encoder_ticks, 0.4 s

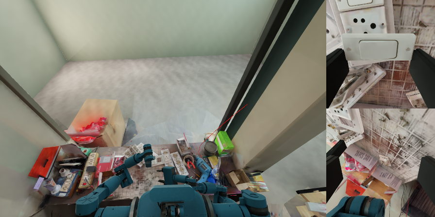R joints 121 -93 13 118 13 -77 -20, 289 70 128, 30 73 -62, -82 -13 -56, 68. L joints -125 -97 153 -108 -30 130 7, 412 162 112, 7 7 -100, -100 -7 -7, 56. Camera -60 22 1265, 69 0 -73, -2 -100 -2
3429,991,2201,3395,2197,1177,1818,68,621,939,3788,814,1710,3525,2131,56

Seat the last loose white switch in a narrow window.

3416,1000,2162,3403,2160,1198,1728,67,648,965,3816,836,1781,3516,2071,49
